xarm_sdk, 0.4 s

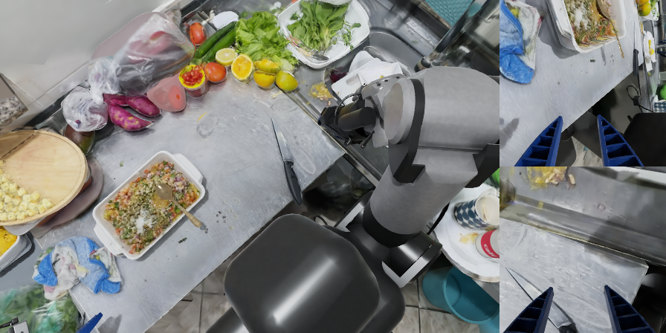R 231 -408 96, 30 -11 -95, -93 -27 -26, 50. L 271 337 134, 14 -82 -55, -21 -57 79, 36. Camera 123 -4 959, 20 -19 -96, -69 -73 0
right.set_servo_cartesian([231.2, -407.9, 96.0, -164.6, -10.4, -76.5])
right.set_gripper_position(414)
left.set_servo_cartesian([271.2, 337.0, 134.0, 124.9, -14.5, -0.2])
left.set_gripper_position(297)

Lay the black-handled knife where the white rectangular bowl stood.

right.set_servo_cartesian([229.3, -355.7, 97.1, -171.6, -8.1, -58.8])
right.set_gripper_position(413)
left.set_servo_cartesian([271.0, 337.2, 134.0, 124.9, -14.4, -0.2])
left.set_gripper_position(303)
